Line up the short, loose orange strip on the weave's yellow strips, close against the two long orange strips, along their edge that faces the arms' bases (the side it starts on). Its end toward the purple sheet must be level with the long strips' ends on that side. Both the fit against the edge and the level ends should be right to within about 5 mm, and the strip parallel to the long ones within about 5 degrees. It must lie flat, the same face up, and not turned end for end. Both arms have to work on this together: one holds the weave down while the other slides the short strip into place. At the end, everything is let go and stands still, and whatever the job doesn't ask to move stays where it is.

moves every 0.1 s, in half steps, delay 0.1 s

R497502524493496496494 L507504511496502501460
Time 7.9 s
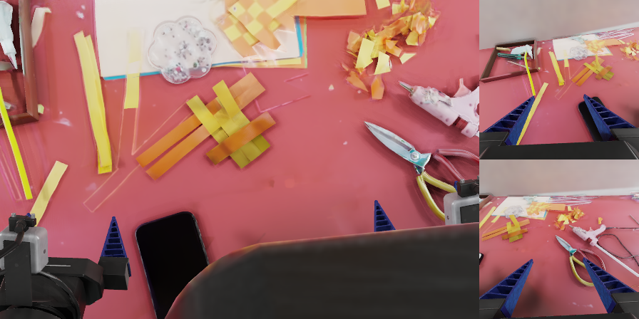C578 R558695282479558579597503523103e587633169 L451694274504555583600499496104e449634154

R492506546485490493494 L514506521493506502460
R482498570486488491500 L521504532493508502460
R479500573485486489500 L525508533491510501460
R477500566486488491500e523568619 L524506531493508502460e468534540
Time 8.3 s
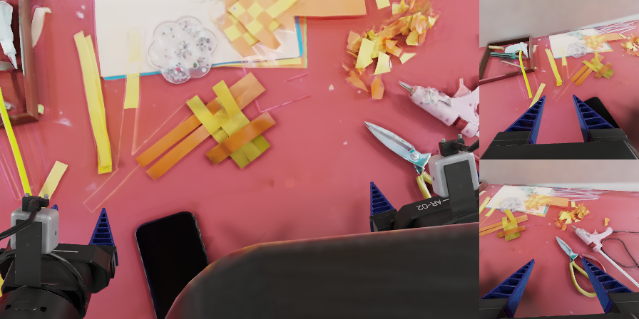C578 R555698292478569568595500531098e590644184 L454696278507561579600500491043e447640159

R469504559484488491500 L524508529493508502460e466530542
R455510557480486490500 L529514526491512501473
R452506552483486493500 L525510527493510502490
R447512540483488493500 L524514524491508501500
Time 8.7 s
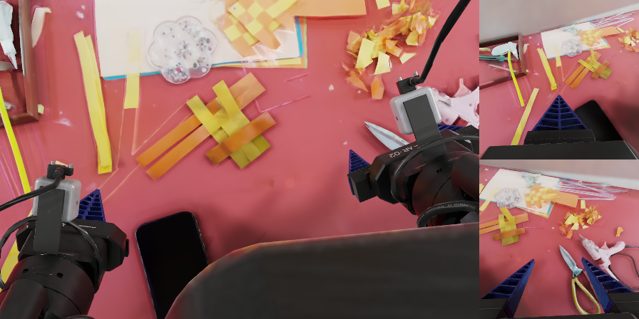C578 R548699303477579557592498539098e590654208 L459698284511566575599501485000e442646168

R440518531482486490500 L528518524491508501500
R439514527484486491500 L526514523493508502500e474522548
R438516516482488490500e476500595 L525518521491510501500e467520550
R431522505480486490500e474494595 L527522521491512503500
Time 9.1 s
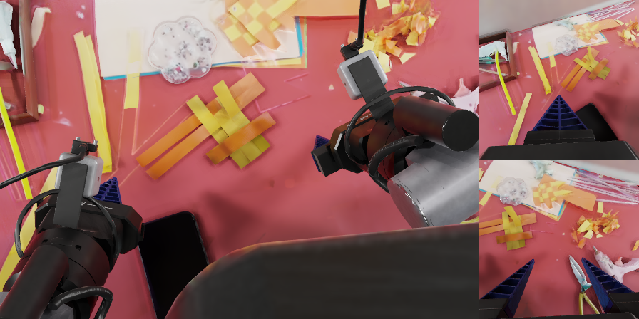C578 R536703307479587544589498546098e583657227 L464702288514571569598501479000e440651177

R438520503482486490500 L524520518491508503500
R439520495482488490500 L524520516491508501500
R434522489480486490500e462482574 L526524517491510501500e482514549
R439522489482486490500e472476573 L524524516491508501500e480510548
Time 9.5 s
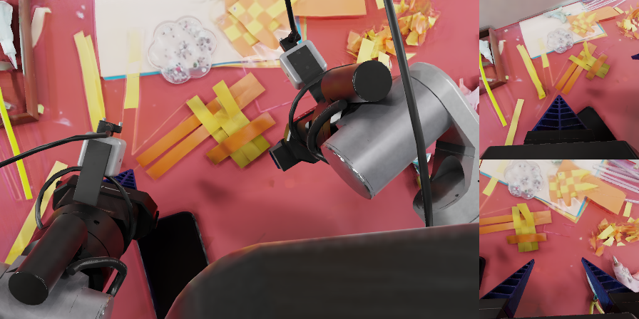C578 R522708306481594529583500555098e576656242 L468707291517575563596501473000e438655186

R451522491488490492500 L521524513491508503500
R452522487493494496500 L518524510493508502500
R456518486495496496500 L516520509494508500500
R466516489495496496500e493482536 L515518507494506500500
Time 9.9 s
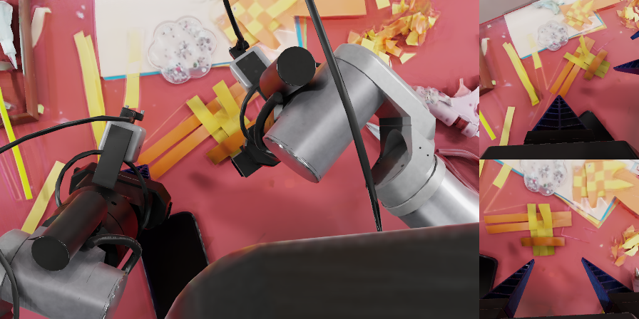C578 R512712303484596522580500559098e571653251 L472712294519579558595500468000e436657194

R477510493e508478540 L509510505
R488508498 L508510502497502501500e488500517
R485508495 L508510502497502501500e486498519
R483508495 L505508504497504501500
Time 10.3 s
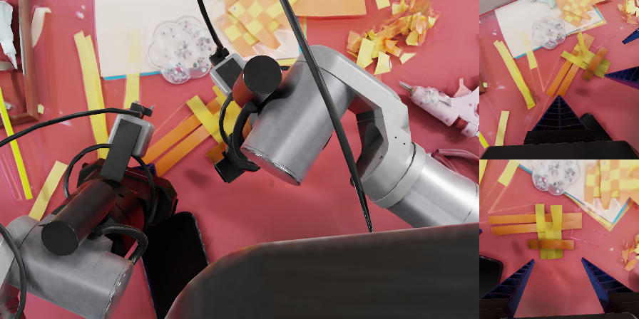C578 R509714302484597521580500560098e570651255 L473713294519581556594500467000e435657197

R487506496e505486523 L506506502
R489506496e510482526 L504506501
R494504500 L504506501497502501500
R489504494 L505504504
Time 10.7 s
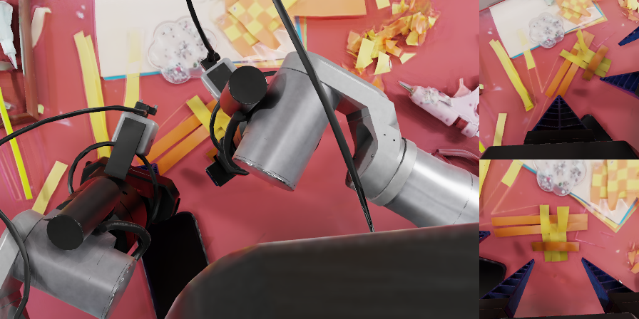C578 R507715302485597521580500560098e570649258 L474715294520581555594500466000e434657198

R489504494 L505504504
R492504498e505488518 L506504500498502499500
R496502501e507486519 L504502501
hold
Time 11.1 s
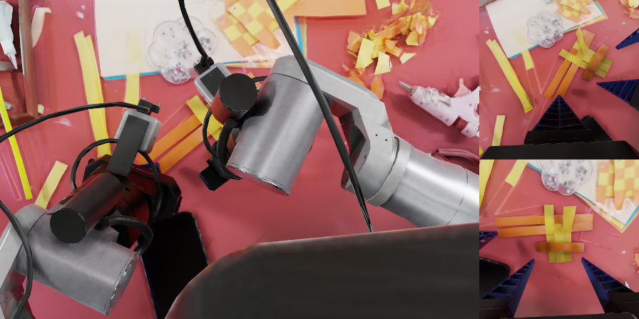C578 R505716301484597521580500560098e570648259 L474715295520582554594499465000e434657200

hold
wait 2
R502508501500504500500 L504508501
R506514502 L506514502500502500500
R506516500500504500500 L506516502
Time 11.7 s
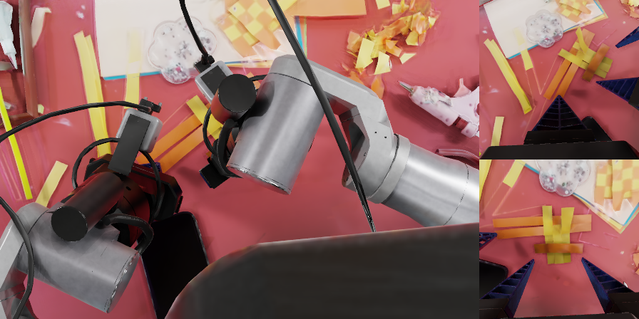C578 R506717301485596521581500559098e571648260 L475717295521582553594500465000e435657200

R506512500 L506512502
R504510499e507492511 L504510501
R503512499e506490513 L504510501
R501510503 L502512501
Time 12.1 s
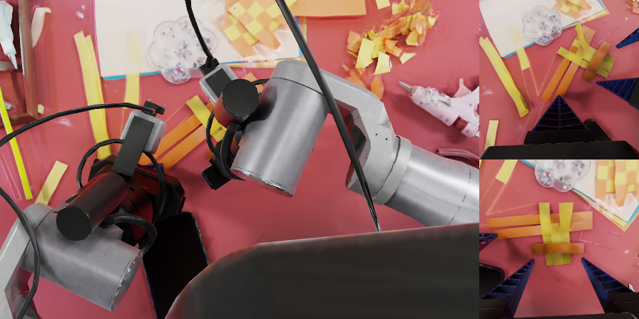C578 R506719301485596521582500558098e571647260 L475719295521582553593500464000e435658200

R500508500 L502510501e490498505
R500506500 L500506500e488496505
L501504498
L501504498
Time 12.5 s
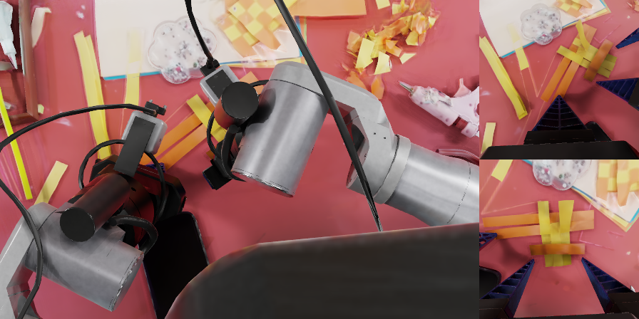C578 R506720301485597521582500558098e571647261 L475720296521582554593500464000e434657201

L501504498
L501504498
L501504496
L501504496
L501502498
L501502498
L501502496
L501502496
L501502498
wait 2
R496500507
R491500514500498500500
R488498517500496500500
R494498513
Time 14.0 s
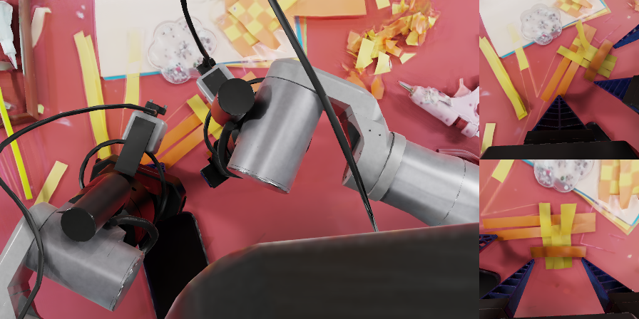C578 R505721303485597521580500560098e570646261 L475720296521582554593500464000e434657201

R495498509500498500500
R494498511500496500500e498486518
R492498512500494500500e500482521
R496498513
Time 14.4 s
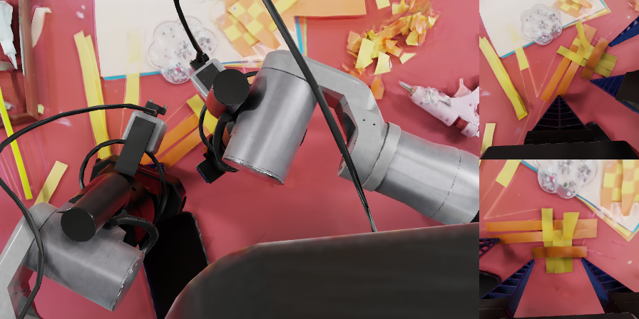C578 R503721305484597520578500562098e569645264 L475720296521582554593500464000e434657201

R496498511500496500500
R496498507
R498498506
hold
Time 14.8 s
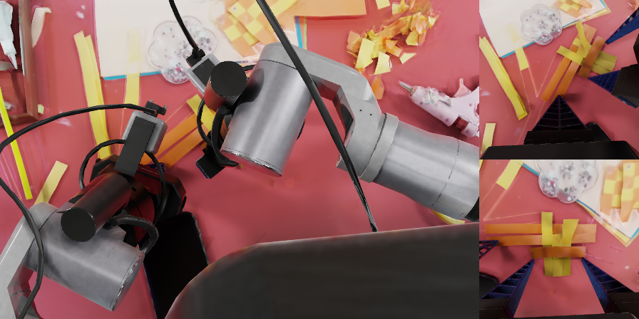C578 R503721306484597520577500563098e568644265 L475720296521582554593500464000e434657201

hold
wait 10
R497500503
R493500508
R490498499
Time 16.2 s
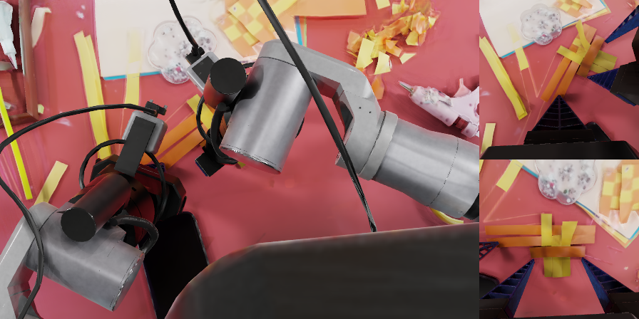C578 R502720307484597520578500563098e568643265 L475720296521582554593500464000e434657201

R490500486500498500500
R486500483500502500500
R484504484500506500500e490496505
R487502494500512500500e489492509
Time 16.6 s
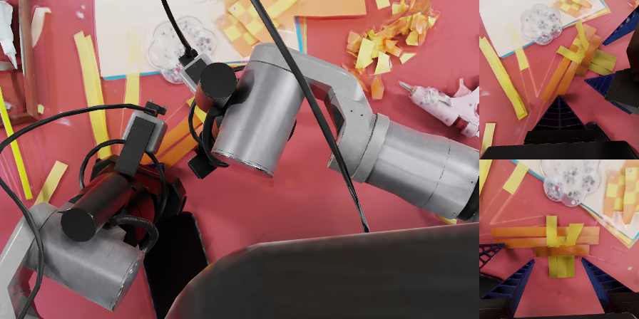C578 R499720305484597521580501560098e566643266 L475720296521582554593500464000e434657201

R494500505501516498500
R506502513501508498500
R512502514
R517500514
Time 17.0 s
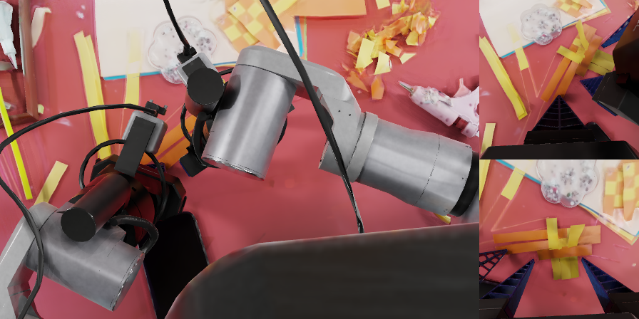C578 R500721306486597521582500557098e565642267 L475720296521582554593500464000e434657201

R512500510
R510500509e511488512
R508500509e510486514
R512500510501498498500
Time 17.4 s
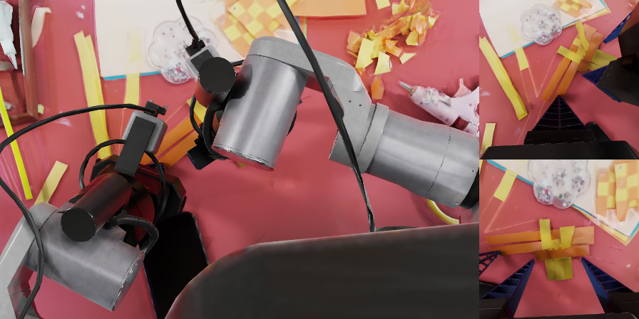C578 R502720308485597521583500556098e567641268 L475720296521582554593500464000e434657201

R509502505
R509502505
R507502504
R505500504
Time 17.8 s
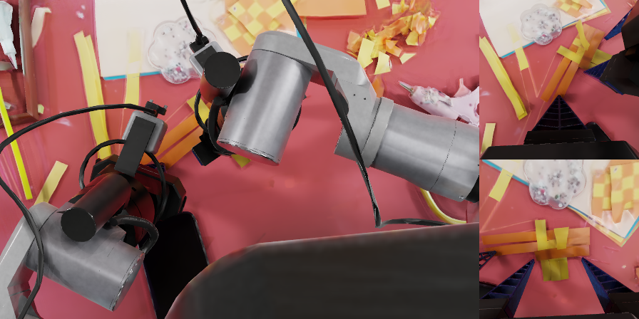C578 R503720309486597521582500557098e568640269 L475720296521582554593500464000e434657201

hold
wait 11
R498494493
R495486488 L501500498
R504462495500498500505 L502488501
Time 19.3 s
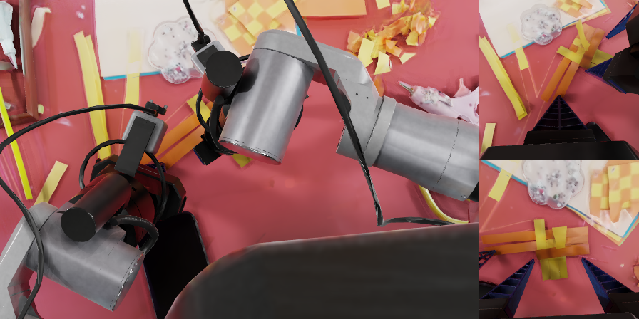C578 R503719308486597521582500557098e569639270 L475720296521582554593500464000e434657201

R516442503500498500505 L501474503
R510456507 L502476507
R522456516 L498452508504502501540
R547444523 L494428498504500501540
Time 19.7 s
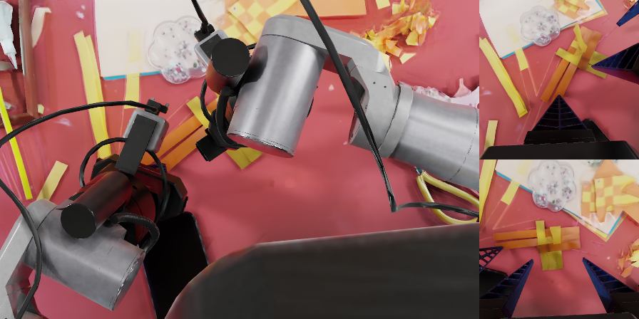C578 R507710309486597520582500558102e573637271 L476717294521583551593499464010e433657201

R545452531 L491430495506500500540
R526476517 L490456486504500499540
R518490510 L488474484502500501540
R516492509 L491476489503500499540
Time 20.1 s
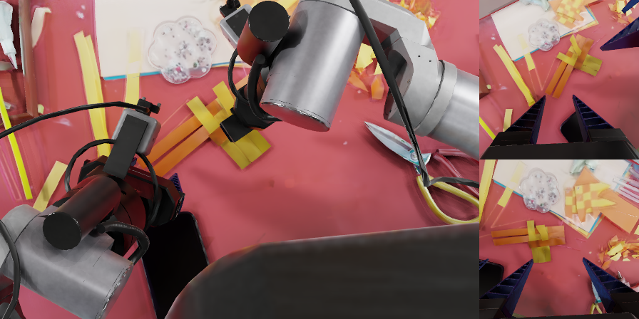C578 R514703314486597521582500558102e579634273 L474707291521582553593500463074e431656199

R513494506 L492478493503500499529
R509496505 L492482493502498501515
R507496504 L495484496502498501505
R508496502 L495486496
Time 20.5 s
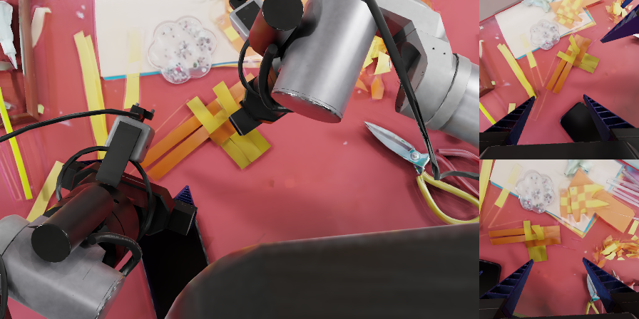C578 R516702315486597521582500558102e580633273 L473705289521583553593500464102e430655198

R509496505 L494486498
R507498504 L494486498
R508498502 L494486498
L496490501
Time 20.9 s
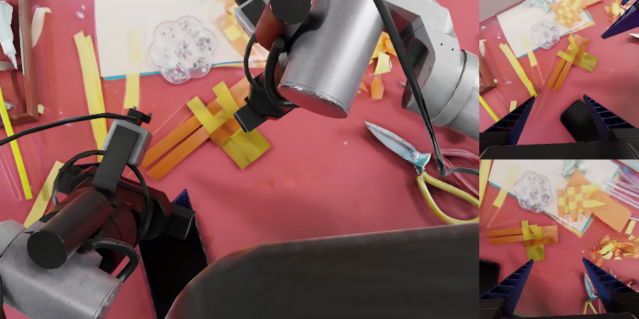C578 R518701316486597521582500558102e581633273 L473703288521582553593500464103e429655197

L497492503
L496494505
L498494506
L498494506
L498494506
L498494506
L499496504
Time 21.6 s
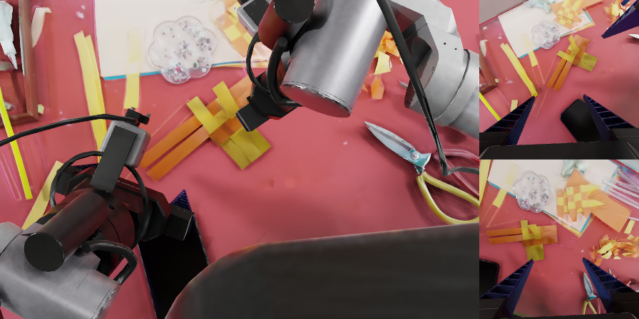C578 R518701316486597521582500558102e582632273 L473702288521582553593500464103e429655196

hold
hold
hold
hold
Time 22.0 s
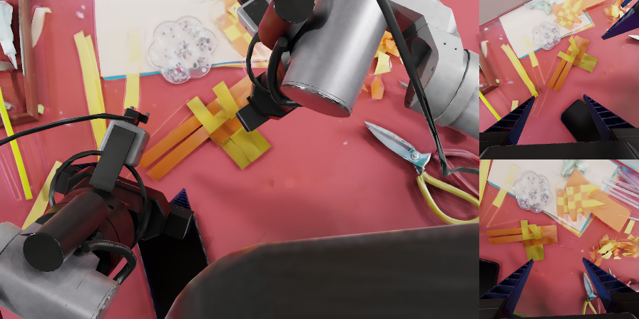C578 R518701316486597521582500558102e582632273 L473702288521582553593500464103e429655196

hold
hold
hold
hold
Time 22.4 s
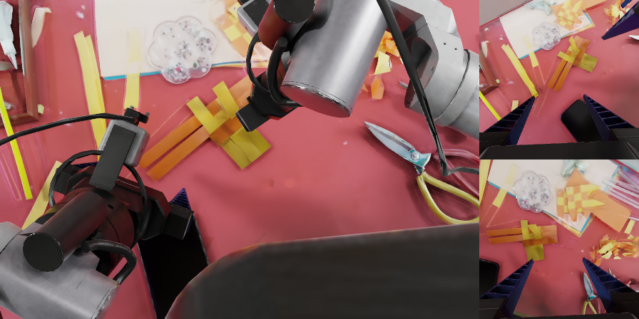C578 R518701316486597521582500558102e582632273 L473702288520582553593500464103e429655196

hold
hold
hold
hold
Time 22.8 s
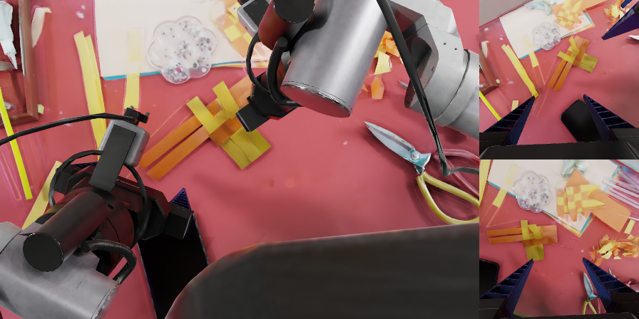C578 R518701316486597521582500558102e582632273 L473702288520582553593500464103e429655196

done
